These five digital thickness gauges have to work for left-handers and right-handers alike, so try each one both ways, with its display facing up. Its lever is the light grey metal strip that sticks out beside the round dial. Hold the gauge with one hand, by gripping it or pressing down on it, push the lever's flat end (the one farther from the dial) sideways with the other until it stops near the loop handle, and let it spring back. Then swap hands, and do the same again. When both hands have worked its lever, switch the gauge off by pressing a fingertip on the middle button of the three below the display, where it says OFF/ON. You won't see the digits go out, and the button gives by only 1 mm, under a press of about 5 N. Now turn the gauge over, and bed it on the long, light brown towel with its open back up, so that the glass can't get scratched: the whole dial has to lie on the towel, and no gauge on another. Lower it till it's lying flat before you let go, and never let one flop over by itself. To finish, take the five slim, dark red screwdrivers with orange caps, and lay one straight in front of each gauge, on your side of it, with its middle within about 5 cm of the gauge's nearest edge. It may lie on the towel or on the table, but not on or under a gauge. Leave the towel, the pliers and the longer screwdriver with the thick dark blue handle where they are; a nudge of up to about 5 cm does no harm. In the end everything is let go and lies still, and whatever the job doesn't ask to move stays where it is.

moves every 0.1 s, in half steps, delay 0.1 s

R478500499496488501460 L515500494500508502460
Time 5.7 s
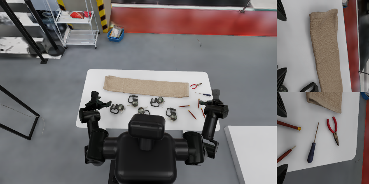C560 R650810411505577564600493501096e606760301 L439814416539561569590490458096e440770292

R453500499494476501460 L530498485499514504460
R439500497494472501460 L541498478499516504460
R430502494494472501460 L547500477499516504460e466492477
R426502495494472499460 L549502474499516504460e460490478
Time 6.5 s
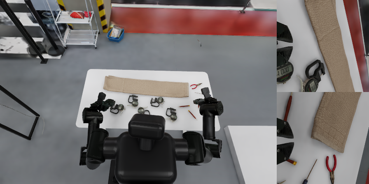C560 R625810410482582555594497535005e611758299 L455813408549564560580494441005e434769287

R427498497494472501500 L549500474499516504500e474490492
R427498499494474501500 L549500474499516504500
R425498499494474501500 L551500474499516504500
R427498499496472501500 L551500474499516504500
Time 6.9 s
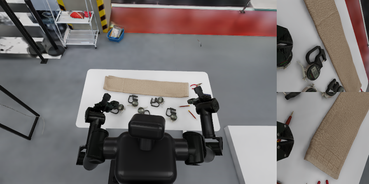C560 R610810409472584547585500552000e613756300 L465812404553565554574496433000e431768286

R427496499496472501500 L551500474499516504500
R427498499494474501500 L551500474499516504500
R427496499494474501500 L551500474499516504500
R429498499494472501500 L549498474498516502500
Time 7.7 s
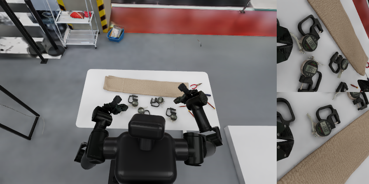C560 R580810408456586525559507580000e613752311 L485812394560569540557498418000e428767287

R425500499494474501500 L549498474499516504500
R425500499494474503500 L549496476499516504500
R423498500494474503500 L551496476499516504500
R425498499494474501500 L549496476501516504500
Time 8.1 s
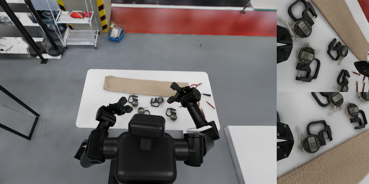C560 R565810407451586512543512589000e609751318 L494811389562571533548499412000e428767290

R423498500494472501500 L549498476500516502500
R425498499494472501500 L549498476498516502500
R425498499494474501500 L549498476499516504500
R425498499494474501500 L549496476501516504500
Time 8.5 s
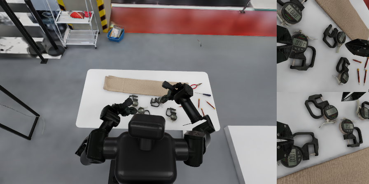C560 R550810406450586498525517595000e603750327 L504811384564573526538499408000e429767294

R423498500494474503500 L549496476501516504500
R425498499494474503500 L547498477499516504500
R431498498494476501500 L545498479498514502500
R454498501496484501500 L530498485500510502500
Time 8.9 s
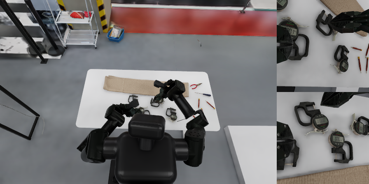C560 R536810405450585485507521597000e595747336 L514810380564574519528500404000e430767298

R462498502498486500500e482478529 L524500486500508502500
R465500499498486500500e484476529 L523500488498508502500
R470498501498486500500 L523498488498508502500
R474498500498488500500 L517498493500506502500
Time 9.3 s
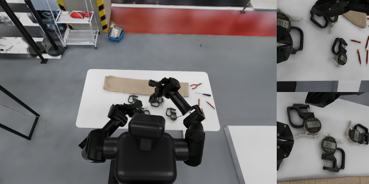C560 R528810405451584478497523597000e590744341 L519810377564575514522500402000e431767301

R478498499498492500500 L515500492500506502500
R480498499498492500500 L513502494
R482500499498492500500e491480518 L511502494498504500500
R482500499498494500500e493478519 L509500495
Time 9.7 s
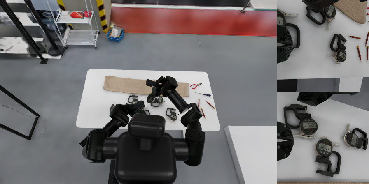C560 R523810405452584474490525596000e586742344 L522810376564576512519500402000e432767303

R494500503 L508500497500504500500
R496500503500496498500 L507500495
R488498500498492500500 L507500495500504502500
R490498500498494500500 L506500497
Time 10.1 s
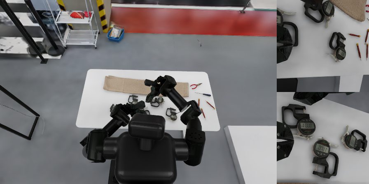C560 R522810405453584471487526596000e585739347 L523810375564576511517500401000e432767304

R496500501
hold
hold
hold
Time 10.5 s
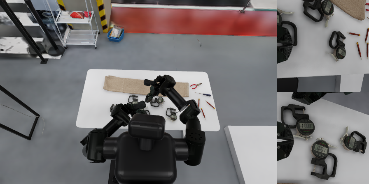C560 R521810405454583470486526595000e584739347 L524810375564576510516500401000e433767305

R501510496 L503522495
R505522493 L507542491
R509542491 L506554487
R509556491 L506554487
R505552491 L500540490
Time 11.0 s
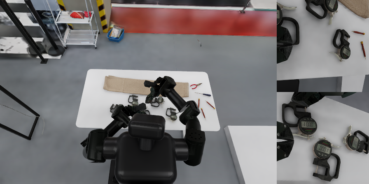C560 R522815405454584470485526596000e583740347 L525818374564576511516501401000e433767302

R499544494 L497524492
R500526498 L495514495
R500510498e503492506 L493514495
R501502494e514494502 L493514493
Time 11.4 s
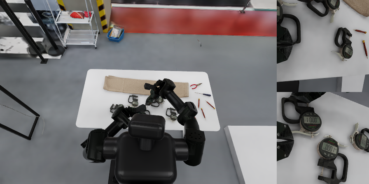C560 R522822404453583470485526595000e581741346 L525820373564576511515501401000e434768301

R509502491 L493514493
R509502482 L493514493
R508504472 L493514493
R508504474 L493514493
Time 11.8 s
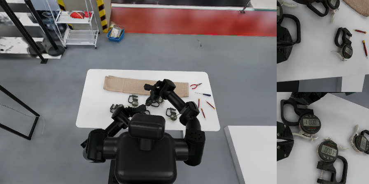C560 R522822401454584470485526595000e584741346 L525820373565576511515501401000e434768301

R507504479 L493514493
R504504487 L493514495
R504506489 L491514495
R500506502 L491514495
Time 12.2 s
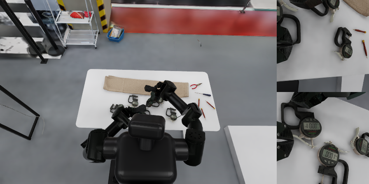C560 R523821399454584471486525596000e587742344 L526820373565575510515501401000e434768301

R498506516 L491514495
R495498521 L493508497
R495488519 L496504499
R497462505502502500500 L483458505497502505500
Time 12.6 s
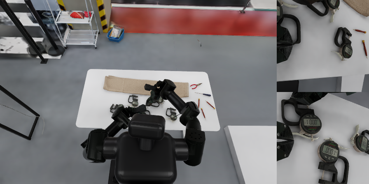C560 R522822402454583470486526595000e584741346 L526820373565576510515501401000e433767302

R499440494504504499500 L471414508499506504500
R501456482508506501500 L469406533505508503500
R506484473510510500500 L468430539505510505500
R507500465508512501500 L466444540503510506500
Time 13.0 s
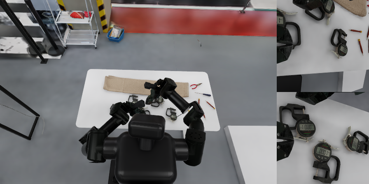C560 R522813401453585475490522597000e591741343 L520807375562578506510499401000e430764309

R507498452510514500500 L476458552501514506500
R507498436512516500500e564522440 L484474569501516508500
R507498426512516500500 L488478579503518510500
R507500450506510499500 L495486547503512506500
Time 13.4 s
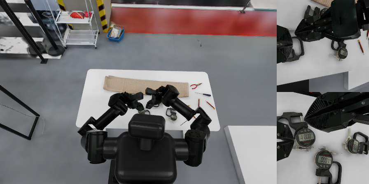C560 R522812391451586488501514599000e602746333 L516800386559581499499500400000e429759322

R504500457506508501500 L511508543501508506500
R506496457510514500500 L525530545499512506500
R506498445510514500500 L528530550501514506500
R503500465506506499500 L513518530499508504500
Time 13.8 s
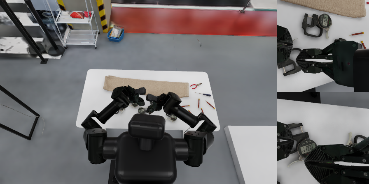C560 R523812382450587498509508599000e608749324 L518802396555584496491501400000e433755332

R504502475502504500500 L513518520499506504500
R506500483504508499500 L517522520501508504500
R503500481504508499500 L519524517501508504500
R502498484504506501500 L513520516
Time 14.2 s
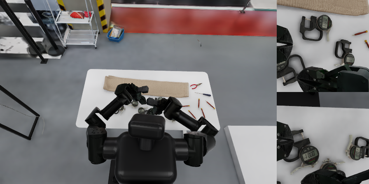C560 R523812377450587503514504599000e610751318 L522807400552585492485500401000e439752337

R504500487504504501500 L512516514500504502500
R504502489502504500500 L510512511
R505500493502504498500 L509510509500504502500
R503498493 L507510509
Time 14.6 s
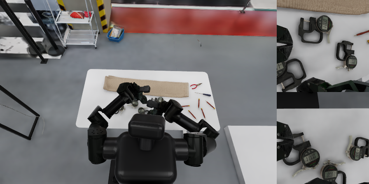C560 R523812375450586507517502599000e611752314 L524810403550586491483499402000e442751340

R501500492504502499500 L507508509500504502500e504486516
R503502491504504499500 L507510509e502484516
R503502493 L503506508
hold
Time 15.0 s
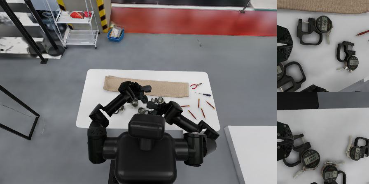C560 R523812373451586509519500598000e611753313 L525812404549586490481499402000e444749342

R504500501
hold
hold
hold
hold
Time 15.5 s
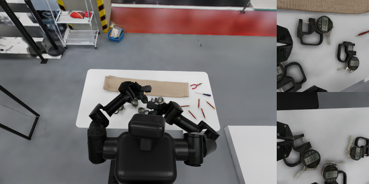C560 R523812373451587510519500598000e611753312 L525812405549587490481499402000e444749342

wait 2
R502516500 L500508498
R502534498 L502518498
R503546495 L501536494
R501548494 L501548494
R501536492 L497546494
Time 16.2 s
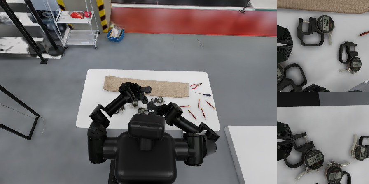C560 R524818374451587511519499598000e611754310 L526816405549586490480500402000e445750342

R502524490 L497538496
R503512493 L500520498
R505512493 L499508496e493492505
R505512493 L501502492e486492504
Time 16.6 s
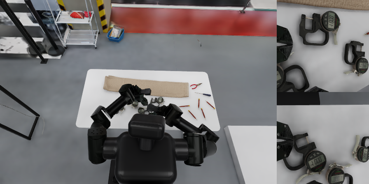C560 R524820373450586511519499598000e611755309 L526822404549586490481499402000e446751341

R505512493 L495502491
R505512493 L501500482
R505512493 L502502475
R505512493 L502504473
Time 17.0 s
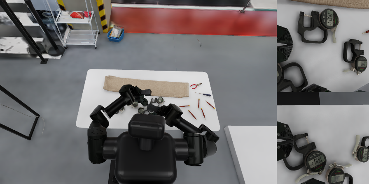C560 R524820373450586511519499598000e611755309 L526822402549586490481500402000e444750341

R505512493 L501504478
R505512493 L498504488
R505512493 L499504492
R505512493 L497504505
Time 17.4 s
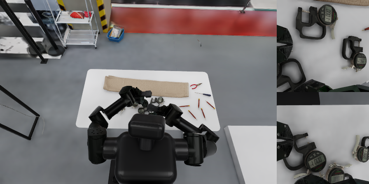C560 R524820373450586511519499598000e611755309 L527822400549586491481500402000e443751340

R505512493 L494504517
R503506495 L493498519
R500502498 L494490515
R496474501496500499500 L493462509e484482515
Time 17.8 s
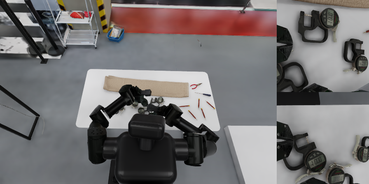C560 R524820373450586511519499598000e611755309 L526822403549587490481500402000e444750341

R492448503494500501500 L493436505e474478514
R469454523494500503500 L465444509
R459480535492500503500 L451466508
R458494529490498503500 L443482509
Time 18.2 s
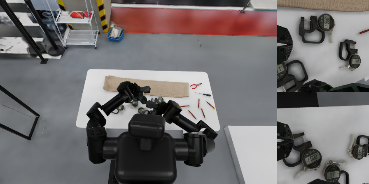C560 R522814375451587506520504598000e608754315 L522812404549586489480499402000e439746343

R471496521494498503500 L464486505
R476496518494500503500 L472490502
R478498513494500501500 L474490502
R480498513496500501500 L474492502
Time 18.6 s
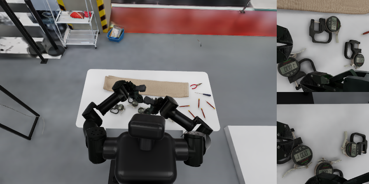C560 R516813379449586502520509598000e603754321 L514810405549587490480499402000e434745342

R481498509496498501500 L480494501
R485498508 L484496500
R485498508496500503500 L484496500
R487498506 L484494500
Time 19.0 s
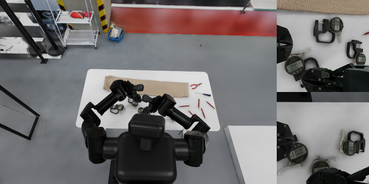C560 R514813381449586500520512597000e600754325 L511809405549587490481499402000e431744342

R487498508496500501500 L484494500
R489496506 L490496500
R492498503 L494498499
R496500499 L496500499
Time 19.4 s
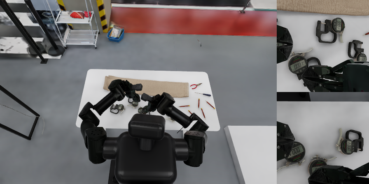C560 R512813383449586499520514597000e598754326 L508808406549587490481500402000e430744341

R496500499 L496500499
R494498499
R496498499
hold
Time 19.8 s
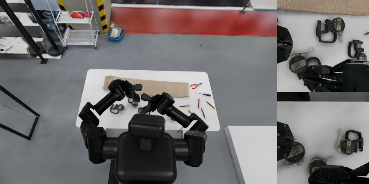C560 R512813383449586498520514597000e597754326 L508808406549586490480499402000e429744341

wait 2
R498510500
R498516502
R498518500
R498516500
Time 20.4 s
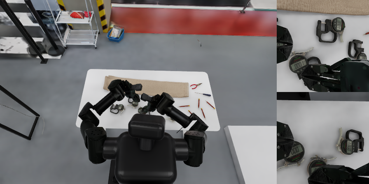C560 R512815383449586498520514597000e597754326 L508808405549586490480499402000e429744341

R498514498
R500512498
R502512498
R504512497
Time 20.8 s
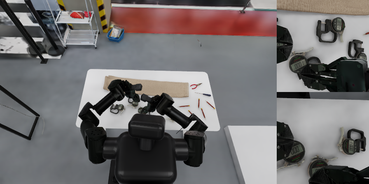C560 R511817383448586498519514597000e597754326 L508808405549586490481499402000e429744341

R503512495
R505510495
R505510495
R505510495
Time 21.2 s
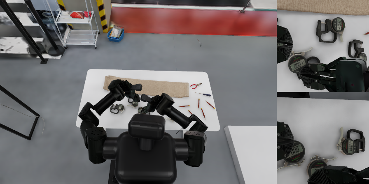C560 R511817383448585498519513597000e597755326 L508808405549586490481499402000e429744341

R505510495
R505510495
R505510495
R505510495
R505510495
R505510495
R505510495
R505510495
R505510495
R502496498 L495496497493494493500
R500482500 L491490495486488486500
R498484510508500499540 L481484493481482483500
R493490521516498498540 L478480489479480479500
R495498523518498497540 L476478487476478477500
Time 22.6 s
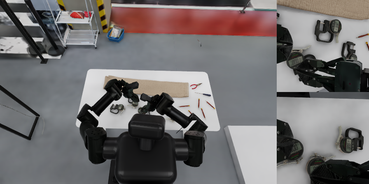C560 R511815385449586501520510598016e596754326 L506805404559579485489490401000e427745339

R494500527518500497540 L476478487477478479500
R497504521510500498532 L476478489477480479500
R497510509504500499521 L478476487478480477500
R499522504502500500509 L476478489479478479500
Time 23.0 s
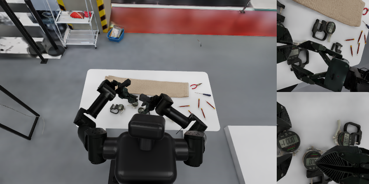C560 R510815390450586509519500598063e596755326 L502800401573566482500474403000e423747334

R498534500 L476480487477478479500
R501532496 L478476489476480477500
R501524496 L476478487476480477500
R500514498500500500492 L474478490477478479500
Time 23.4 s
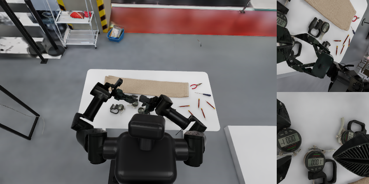C560 R510820390450586510519500598068e596756325 L498794398585550484508457410000e420750328

R500510498498500500492 L474480488477478479500
R500504500500500500460 L476478489479478479500
R498502500500500500460 L476478489479478479500
R500498500500500498460 L478478489479480479500
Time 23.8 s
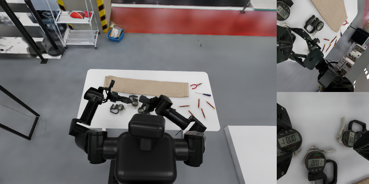C560 R510821390450586510519500598056e595756324 L493789395594533491513440421000e417752322

R502492498500500498460 L480480489477480479500
R502462500499502504460 L493482491477480479500
R503434504500502510490 L503484493479480479500
R506446511503502508490 L506492497488486486500
